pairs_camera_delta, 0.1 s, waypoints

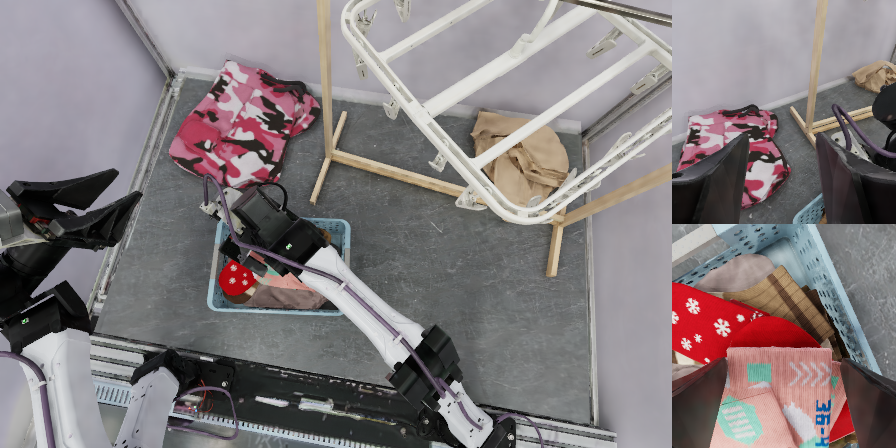R -152 36 760, -52 -4 86, 49 -83 26, 86. L -315 -55 522, 63 -77 4, 76 62 -19, 48. Camera 858, 0 -28 -96

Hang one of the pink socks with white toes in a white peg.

R: position x=-1 y=-1 z=-8 rotation rx=+1.3 ry=-0.5 rz=+1.0 grip=+1 | L: position x=+1 y=+0 z=+0 rotation rx=+0.1 ry=-0.2 rz=-0.6 grip=+1
